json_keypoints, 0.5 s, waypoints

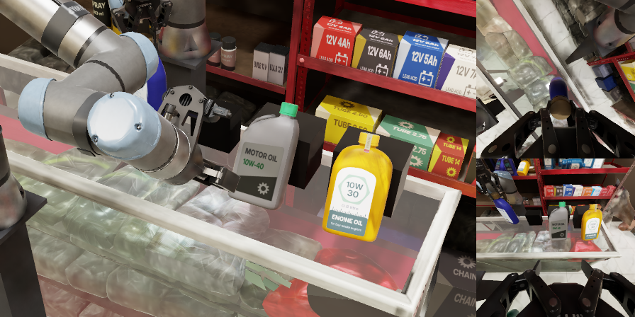R 451 -327 229, 0 67 -74, 100 0 0, 87. L 83 65 197, -1 0 -100, 54 84 0, 43. Camera 838 -1043 894, -33 72 -61, 90 44 3
{"right": {"points": [450.7, -407.2, 318.0, 396.8, -326.7, 229.2, 504.2, -326.7, 229.0]}, "left": {"points": [83.7, 65.1, 316.9, 99.6, 91.9, 196.7, 65.4, 38.5, 197.0]}}

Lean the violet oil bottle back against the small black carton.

{"right": {"points": [450.6, -407.4, 318.1, 396.6, -326.8, 229.3, 504.1, -326.8, 229.0]}, "left": {"points": [83.8, 64.8, 326.8, 89.3, 74.2, 206.8, 76.8, 54.7, 206.9]}}
